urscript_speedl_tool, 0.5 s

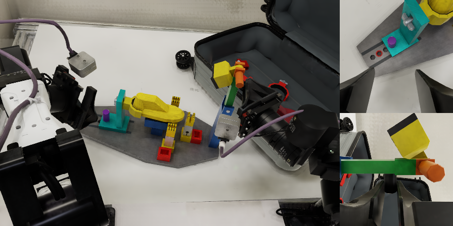R 236 462 486, -54 4 84, -7 -100 1, 17. L -131 579 478, 56 54 63, 78 -7 -63, 59. Camera 710, 10 76 64, 99 -13 0

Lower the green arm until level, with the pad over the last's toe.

speedl(in_tool([0.034, 0.016, 0.029, 0.47, -0.02, -0.59]), a=5) # right
rq_move(255) # right
speedl(in_tool([0.000, 0.000, 0.001, 0.01, 0.00, 0.01]), a=5) # left
rq_move(79) # left
